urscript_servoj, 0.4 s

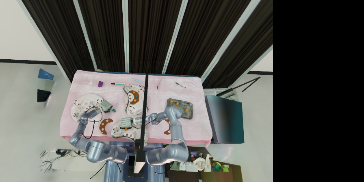R joints 84 -96 2 -76 -109 28 10, 253 97 56, -39 1 -92, -8 100 4, 16, tips -18 97 114, -36 116 137, -40 79 98, -50 82 79, -68 78 74. L joints -16 -104 -72 -53 46 -32 101, 429 278 21, -10 -14 -99, 81 -59 1, 17, tips -11 94 111, 6 114 138, 15 78 86, 28 81 72, 46 79 68. Camera -146 24 1382, 51 0 -86, 4 -100 3
servoj([1.4616, -1.6825, 0.0282, -1.3294, -1.9085, 0.4823, 0.1661]) # right
rq_move(215) # right
set_thumb([-0.018, 0.097, 0.114]) # right
set_index([-0.036, 0.116, 0.137]) # right
set_middle([-0.040, 0.079, 0.098]) # right
set_ring([-0.050, 0.082, 0.079]) # right
set_little([-0.068, 0.078, 0.074]) # right
servoj([-0.2809, -1.8100, -1.2560, -0.9306, 0.8022, -0.5641, 1.7624]) # left
rq_move(214) # left
set_thumb([-0.011, 0.094, 0.111]) # left
set_index([0.006, 0.114, 0.138]) # left
set_middle([0.015, 0.078, 0.086]) # left
set_ring([0.028, 0.081, 0.072]) # left
set_little([0.046, 0.079, 0.068]) # left

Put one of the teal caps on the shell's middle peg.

servoj([1.4587, -1.6920, 0.0251, -1.3172, -1.9111, 0.4875, 0.1699]) # right
rq_move(182) # right
set_thumb([-0.019, 0.097, 0.114]) # right
set_index([-0.036, 0.117, 0.137]) # right
servoj([-0.2800, -1.8113, -1.2569, -0.9306, 0.8013, -0.5636, 1.7656]) # left
rq_move(232) # left
